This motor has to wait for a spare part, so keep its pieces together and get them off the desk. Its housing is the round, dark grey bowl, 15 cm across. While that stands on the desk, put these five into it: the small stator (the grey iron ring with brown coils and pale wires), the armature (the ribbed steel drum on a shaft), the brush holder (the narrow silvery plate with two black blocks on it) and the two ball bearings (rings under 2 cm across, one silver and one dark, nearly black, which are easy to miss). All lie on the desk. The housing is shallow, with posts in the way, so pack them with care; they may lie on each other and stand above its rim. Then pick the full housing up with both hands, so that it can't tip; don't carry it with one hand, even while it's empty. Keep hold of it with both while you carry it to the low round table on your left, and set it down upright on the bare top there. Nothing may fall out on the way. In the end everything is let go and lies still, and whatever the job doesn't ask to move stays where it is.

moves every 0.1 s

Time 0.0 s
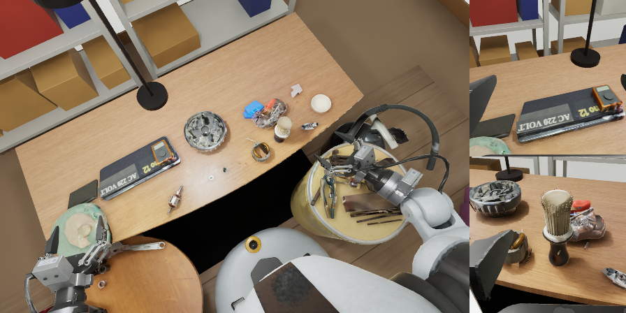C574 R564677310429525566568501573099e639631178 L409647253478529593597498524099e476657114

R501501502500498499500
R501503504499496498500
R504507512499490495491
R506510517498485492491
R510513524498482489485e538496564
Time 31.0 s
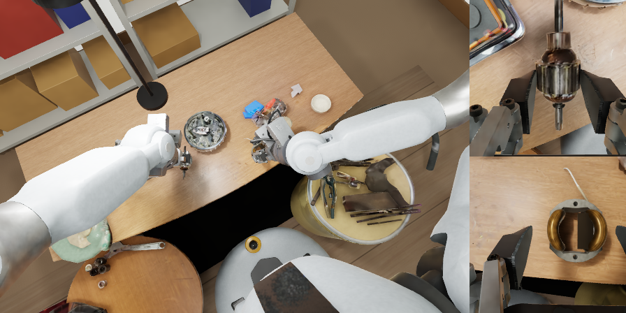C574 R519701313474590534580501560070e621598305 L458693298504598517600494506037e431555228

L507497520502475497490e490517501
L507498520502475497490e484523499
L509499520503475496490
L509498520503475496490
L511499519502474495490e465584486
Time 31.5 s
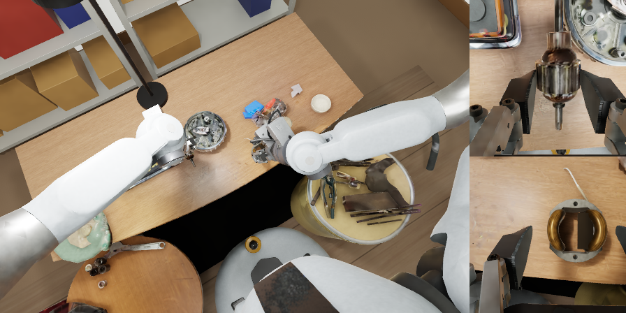C574 R519701313474590534580501560070e621598305 L461693307499598521586490550037e420576226

L513499520502475495490
L512499521503475495490
L508499520503474496490e503543505
L509499519502475496490e507537508
L510498519502475495490
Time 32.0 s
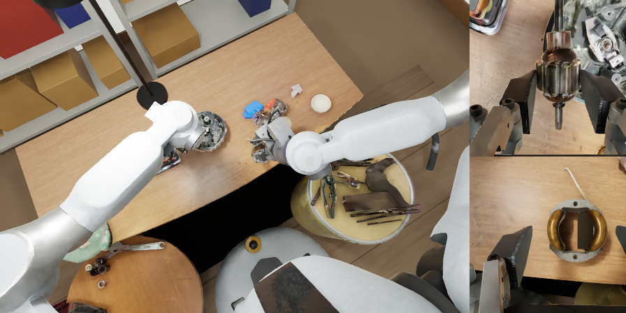C574 R519701313474590534580501560070e621598305 L465694315495597523553483583037e418601227

L508498520502475496490
L505498517502480497490e511522510
L505499513502484498490e509522506
L502499508501490498490
L503498506501496499490
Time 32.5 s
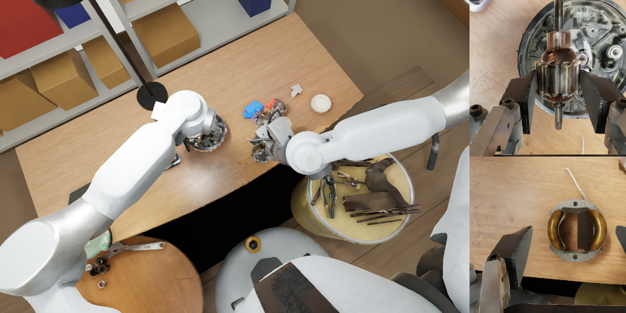C574 R519701313474590534580501560070e621598305 L468694321493597523526480594037e423609231

L499497504
L501498502
L500498502
L500498502
L500498502
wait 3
L501506499500502500490
L502513498500503500490
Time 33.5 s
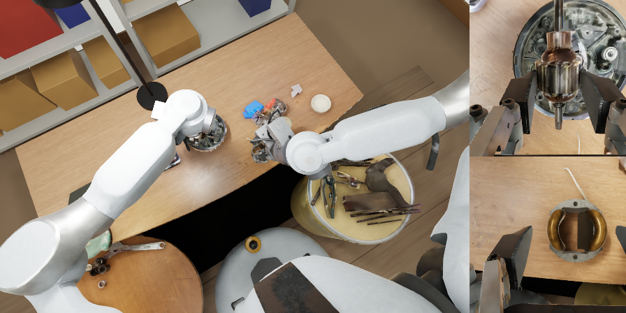C574 R519701313474590534580501560070e621598305 L468694322493597524527479594037e423609231

L502519496
L500520496
L499518498e502514498
L499516499e502514498
L501510499
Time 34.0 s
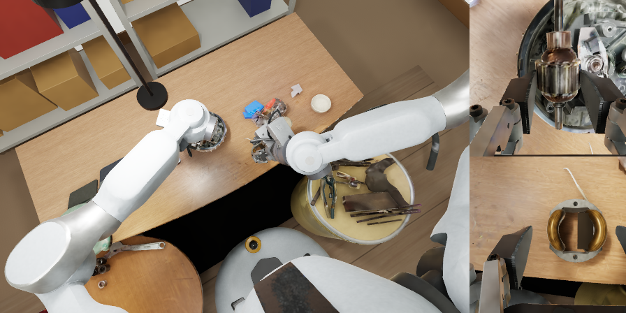C574 R519701313474590534580501560070e621598305 L468703321493597524528479594037e424614231

L501505500
L500502501500500500514
L500502500500500500507
L500501500500500500505
hold
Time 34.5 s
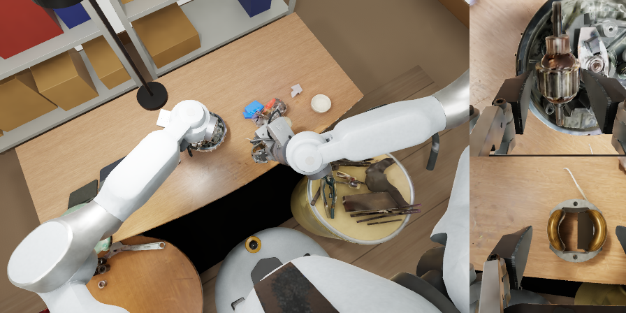C574 R519701313474590534580501560070e621598305 L469703321493597524528479594044e424615231

L500502499
L500502499
L500502499
L500502499
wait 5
L501493498
L501486496
L500472494
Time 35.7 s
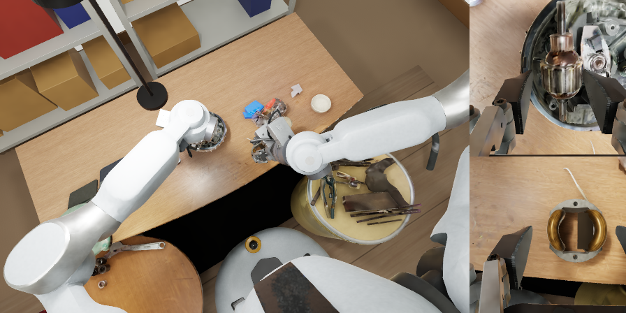C574 R519701313474590534580501560070e621598305 L468701319493597523528480594044e423613230

L500463492
L493468493502512501500
L486478494503523503500
R500507503 L476486493503527505492
R500513505 L475487493504529505492
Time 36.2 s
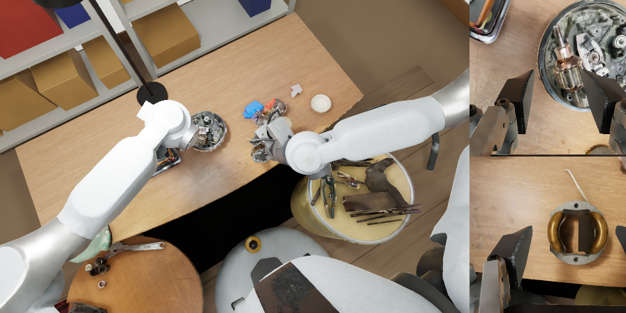C574 R519702313474590534580501560070e620599305 L461689316497596528557478579040e415606221

R502519505 L473488493504529505490
R502521504 L473488493503529505494
R502522502 L474488493503529505493
R502521501 L472488493504528505495
R501519500 L473489492503527505494e489472477
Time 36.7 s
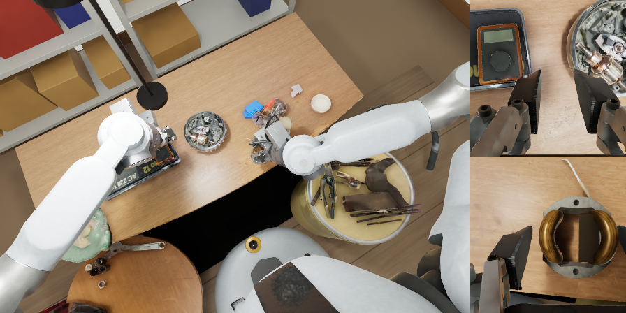C574 R519712315474590534580501560070e618602306 L448684313506594534591481537029e407598208

R501517501e497512499 L474489493503527505500e495445486
R501510501500501500460e500510499 L475490495503521504495
R501504500500501500460 L475492494502515504500
R500500501500501500460 L485495496501510503500e509460503
R500500500500500500460 L491496499500505503500e508473505
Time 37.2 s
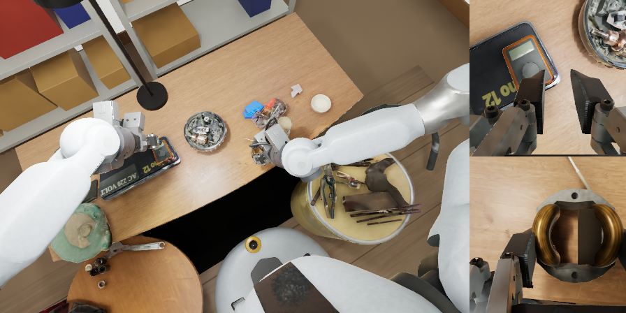C574 R520715315474590534580500560058e617605306 L439681310512593534599485506023e408576205

R500500500500500500460 L495497501
R500500501500500500460 L497498502
L499498502
L499498502
L499498502
L499498501
L499498501
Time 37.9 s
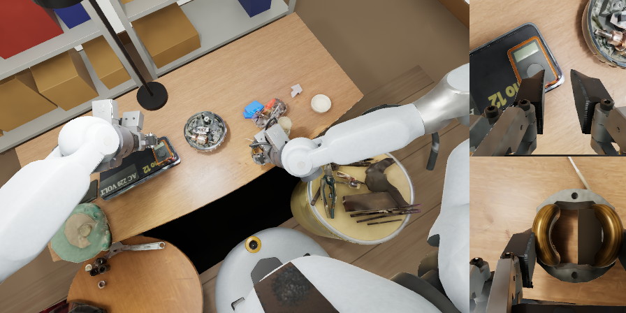C574 R520715315474590534580501560058e617605306 L438680311511593534599486506023e409573206

hold
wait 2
R500493500
R499486500
R492469504
R485456507
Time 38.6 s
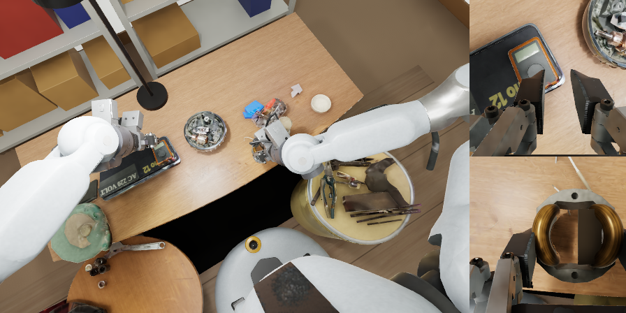C574 R519708315476591533581500559058e617603306 L438680311511593534599486506023e409573206

R475448514
R470449516e491492505
R466463520501510502490e473503512
R464477522501521502490
R461490521501524501490
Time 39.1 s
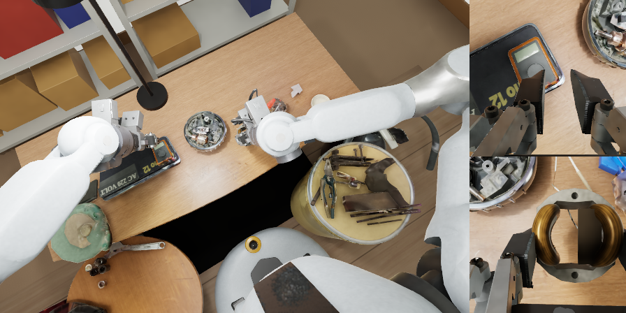C574 R505692324482591538591501542058e605601311 L438680311511593534599486506023e409573206

R458494524501524501490
R459498526500525500490
R459499527501526500490
R458499528501526500490
R458499527500526501490e433496496
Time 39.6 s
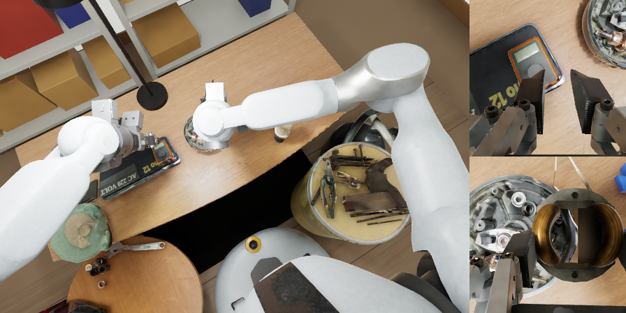C574 R485692335500591542600500499058e574606314 L438680311511593534599486506023e409573206

R464498525500523501490e442493493
R470496525502520500490
R482498517501514499490
R488499509500508500490
R496499504500504500490
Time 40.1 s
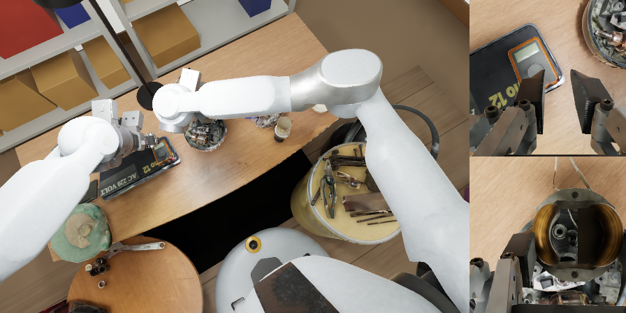C574 R474692343511591541596500474058e554605311 L438680311511593534599486506023e409573206

R498499501
R499498499
R499498499
R499498499
R499498499
R499498499
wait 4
R500507500
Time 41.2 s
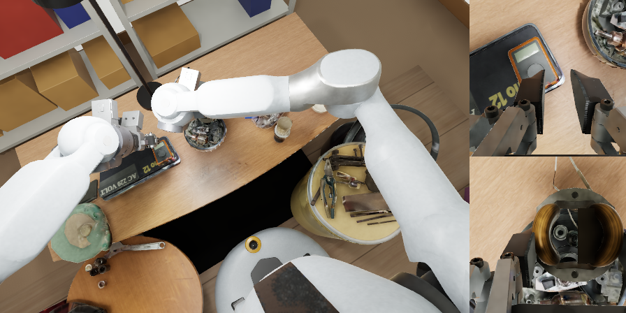C574 R474691343511591541596501473058e554605311 L438680311511593534599486506023e409573206

R500513501
R501519501
R502519501
R501518501
R501516501
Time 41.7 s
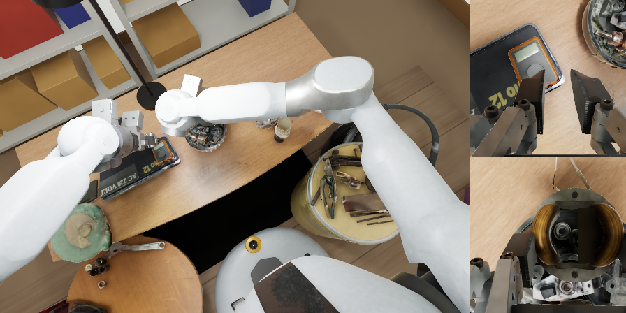C574 R474699343511591541596501473058e553609310 L438680311511593534599486506023e409573206

R501510501
R501506501
R500503501501500500514
R501503501501500500509
R501503500500500500507
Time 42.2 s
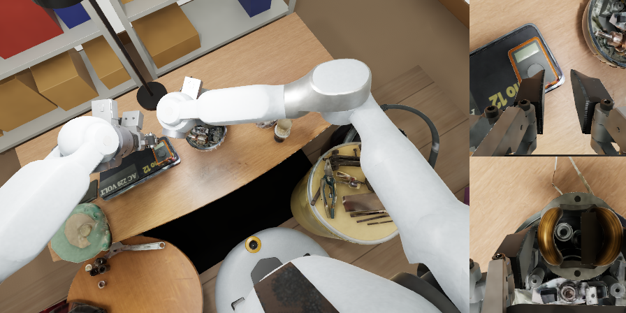C574 R474700343511590541596501473066e553610309 L438680311511593534599486506023e409573206

R502503500
R502503500
R502503500
R502503500
R502502500
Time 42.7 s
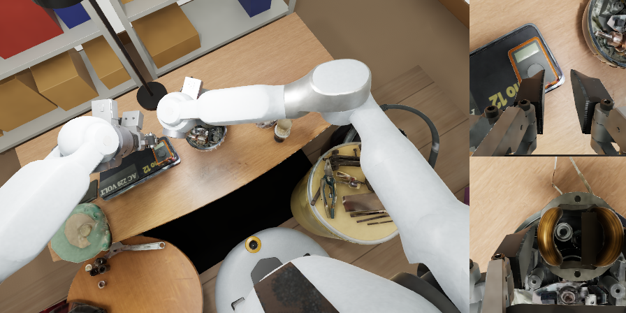C574 R474701344511590541596501473066e553610309 L438680311511593534599486506023e409573206

R501502500
hold
hold
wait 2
R500493499
R500487499
